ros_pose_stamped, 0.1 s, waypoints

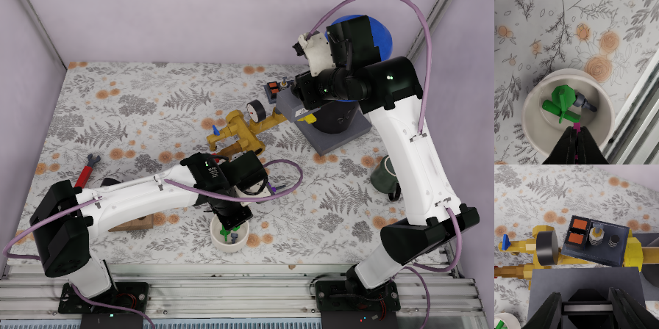R 354 -140 373, 59 35 -73, 50 -87 -1, 29. L 164 -10 138, 9 -24 -97, -88 -47 4, 3. Camera -161 4 956, 49 -4 -87, -1 -100 4
right_pose: {position: {x: 0.3542, y: -0.1401, z: 0.3725}, orientation: {x: -0.900, y: -0.239, z: -0.352, w: 0.099}}
right_gripper: {position: 0.0293}
left_pose: {position: {x: 0.1638, y: -0.0101, z: 0.1384}, orientation: {x: 0.851, y: -0.509, z: 0.101, w: 0.082}}
left_gripper: {position: 0.0031}

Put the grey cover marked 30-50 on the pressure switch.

right_pose: {position: {x: 0.3877, y: -0.1359, z: 0.4098}, orientation: {x: -0.904, y: -0.189, z: -0.377, w: 0.072}}
right_gripper: {position: 0.0000}
left_pose: {position: {x: 0.1633, y: 0.0005, z: 0.1266}, orientation: {x: 0.856, y: -0.509, z: 0.083, w: 0.049}}
left_gripper: {position: 0.0000}
